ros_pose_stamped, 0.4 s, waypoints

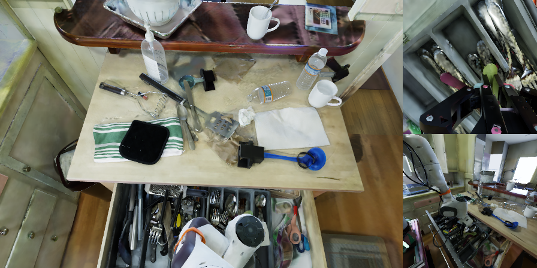R 367 -224 -111, -1 1 -100, 60 80 0, 13. Camera 309 -111 802, 46 3 -89, 9 -100 1
pose: {position: {x: 0.3673, y: -0.2236, z: -0.1115}, orientation: {x: -0.316, y: -0.949, z: -0.003, w: 0.006}}
gripper: {position: 0.0128}

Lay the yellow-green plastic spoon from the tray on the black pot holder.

pose: {position: {x: 0.3676, y: -0.2244, z: -0.1100}, orientation: {x: -0.315, y: -0.949, z: 0.001, w: 0.002}}
gripper: {position: 0.0000}
